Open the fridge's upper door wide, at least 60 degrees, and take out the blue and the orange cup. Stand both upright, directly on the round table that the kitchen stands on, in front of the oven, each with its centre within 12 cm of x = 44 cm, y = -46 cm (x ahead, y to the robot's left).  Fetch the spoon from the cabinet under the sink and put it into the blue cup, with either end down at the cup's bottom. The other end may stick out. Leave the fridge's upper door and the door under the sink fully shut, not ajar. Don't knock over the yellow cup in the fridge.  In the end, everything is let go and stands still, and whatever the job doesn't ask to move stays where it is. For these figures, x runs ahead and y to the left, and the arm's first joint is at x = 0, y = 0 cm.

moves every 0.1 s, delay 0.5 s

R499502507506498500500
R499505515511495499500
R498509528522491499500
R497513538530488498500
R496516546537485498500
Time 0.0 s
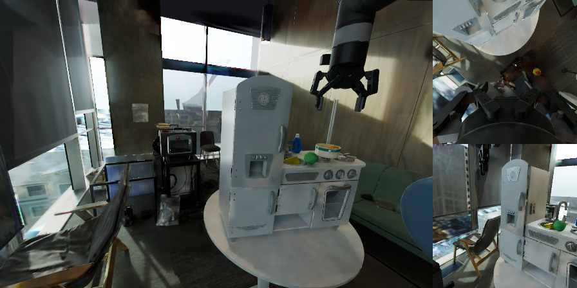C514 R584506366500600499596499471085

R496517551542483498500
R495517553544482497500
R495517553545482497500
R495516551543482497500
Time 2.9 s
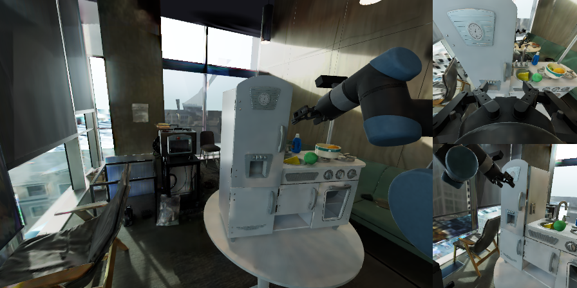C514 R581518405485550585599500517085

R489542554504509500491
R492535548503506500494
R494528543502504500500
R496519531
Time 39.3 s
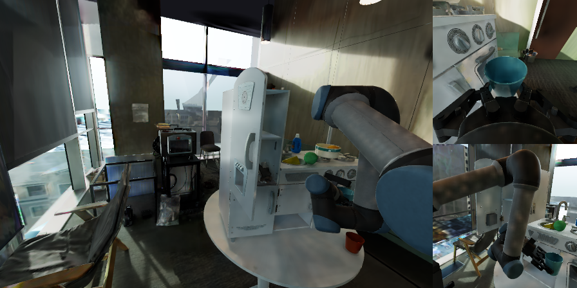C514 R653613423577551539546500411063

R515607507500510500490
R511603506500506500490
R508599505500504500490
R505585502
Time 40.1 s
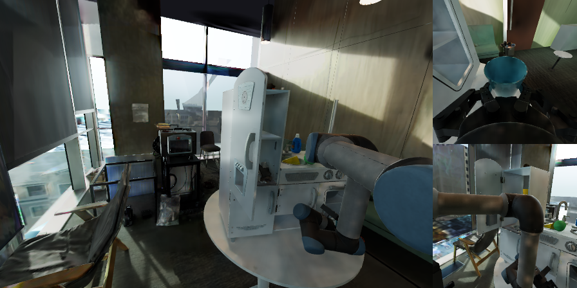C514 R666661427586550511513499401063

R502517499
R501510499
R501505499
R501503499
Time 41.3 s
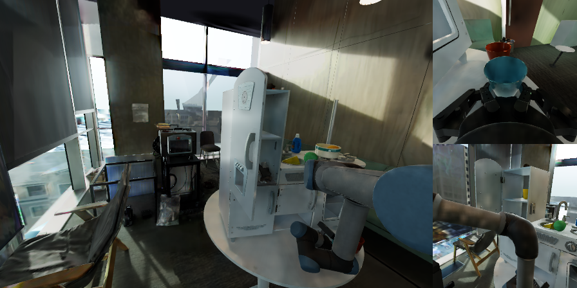C514 R667685428586550510511499401063

R500499500500500500515
R500499500500500500515
R500499501500500500515
hold
hold
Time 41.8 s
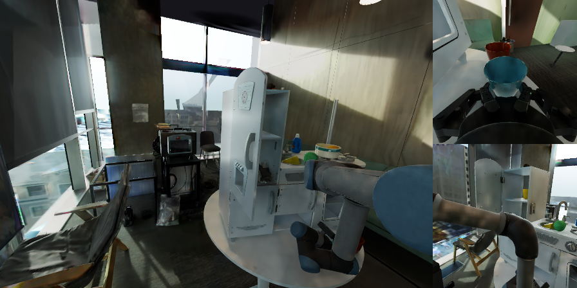C514 R667685428586550510511500401063

hold
hold
hold
hold
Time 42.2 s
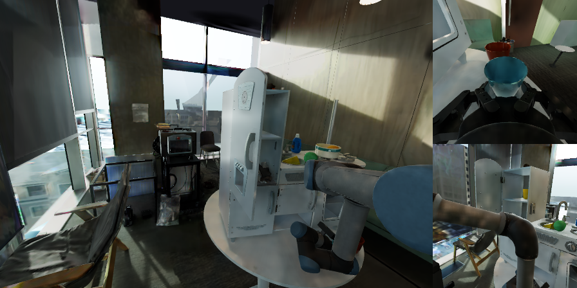C514 R667685427586550510511500401078

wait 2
R491490499
R483481498
R473462495
R466446492
R468428487
R471415483
R475406480500498500500
R477400478500496500500
R477398477500492501500
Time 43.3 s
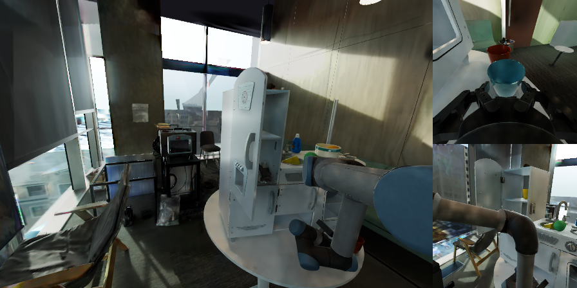C514 R664680427586550509511500401078

R475397477500488502500
R472398477499482503500
R470399476499477504500
R468400476498474504500
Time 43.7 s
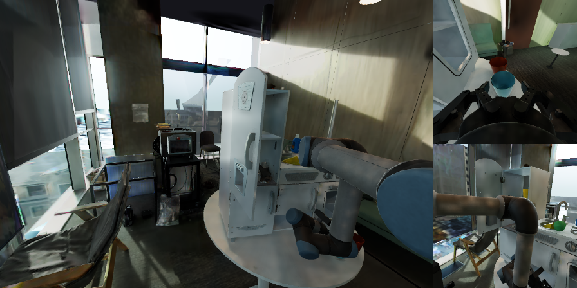C514 R657662424586550510512499401078

R466400476498471504500
R462402474498470504500
R458404472498470504500
R450410468498470504500
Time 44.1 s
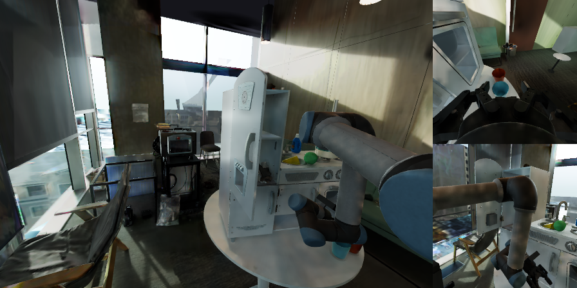C514 R652637419584551517520499402078

R443415465498472504500
R435425460498474504500
R428433456498476504500
R421445452498479503500
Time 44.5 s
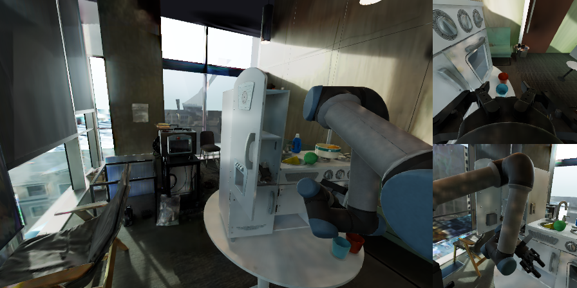C514 R644613413576555534542499409078

R417455449498482503500
R413464447498485502500
R411471445498487502500
R410475444498488502500
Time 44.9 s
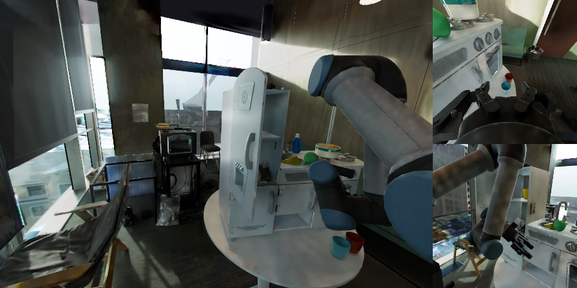C514 R631593405565558550561499421078

R410478444498489502500
R410479444498489502500
R410479444498489501500
R410480446498490501500
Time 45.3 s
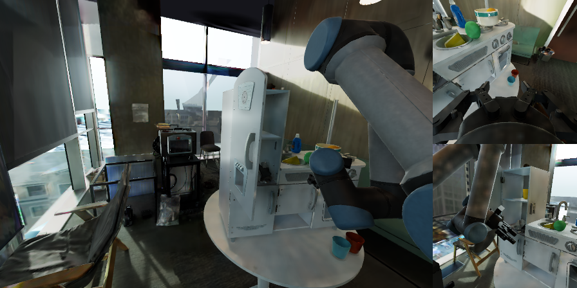C514 R611581394555560558573500432078

R410482448499490501500
R409485454500491500500
R408487459501491500500
R408491466501492499500
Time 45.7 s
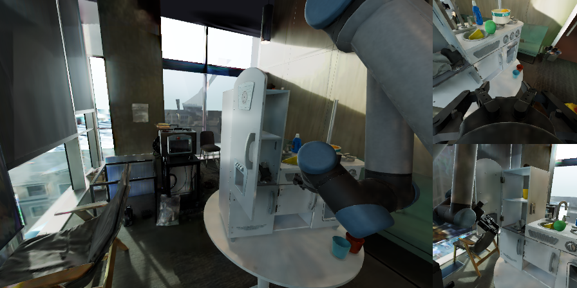C514 R590575381548562562579500439078

R408493471502492499500
R415495489502493499500
R422497506502494499500
R444498528502495499500
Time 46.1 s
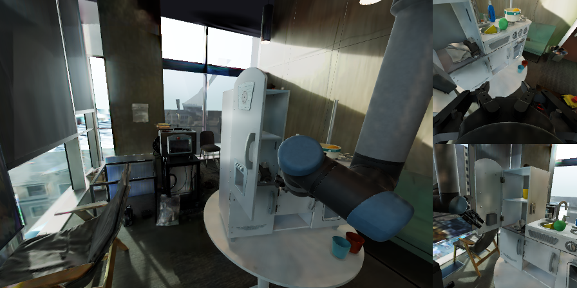C514 R568571369542564565584500446078

R465500545501496499500
R496501545501494499500
R522502540501492499500
R540502533502489499500
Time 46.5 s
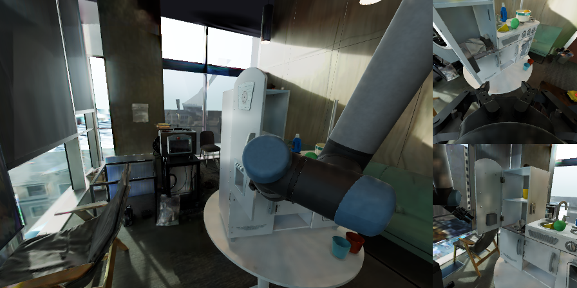C514 R547569362538563568587500451078

R552502527502488499500
R557502526502487499500
R559501526502486499500
R559501529502486499500
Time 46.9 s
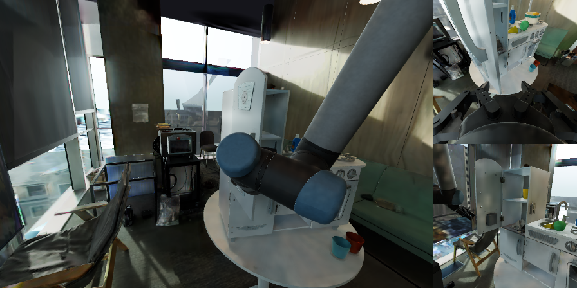C514 R537568370536561570589500455078

R557501531502486499500
R555501535502486499500
R553500537502486499500
R550500541502486499500
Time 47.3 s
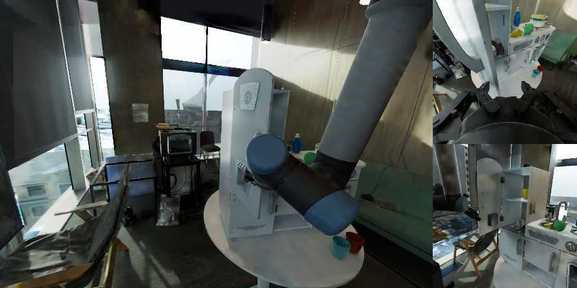C514 R548569378529560574593500463078

R548500544502486499500
R545501547502486499500
R542501550502486499500
R538501552502486499500
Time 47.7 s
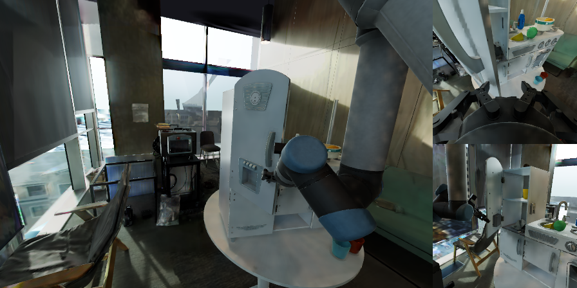C514 R562569386521559578597501474078

R536501554502486499500
R531501557502486499500
R528501560503486500500
R524501562503487500500
